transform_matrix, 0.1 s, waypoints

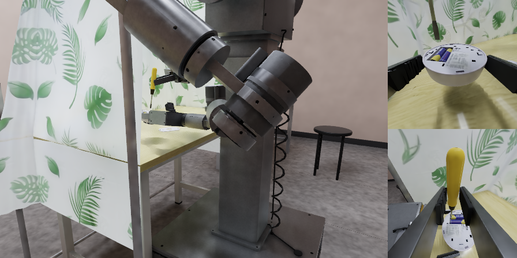R 250 118 224, 40 89 -22, 91 -40 4, 19. L 253 127 96, 97 -21 -7, -22 -95 -20, 93. Camera -369 835 278, 52 -82 -24, -84 -54 0
right matrix: 0.050 0.915 0.401 0.250 0.219 -0.402 0.889 0.118 0.974 0.043 -0.221 0.224; gripper: 0.019
left matrix: 0.028 -0.221 0.975 0.253 -0.213 -0.954 -0.210 0.127 0.977 -0.202 -0.074 0.096; gripper: 0.093

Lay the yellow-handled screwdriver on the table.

right matrix: 0.050 0.915 0.401 0.250 0.219 -0.402 0.889 0.118 0.974 0.044 -0.221 0.224; gripper: 0.005
left matrix: 0.183 -0.268 0.946 0.261 -0.109 -0.962 -0.251 0.089 0.977 -0.057 -0.205 0.049; gripper: 0.079
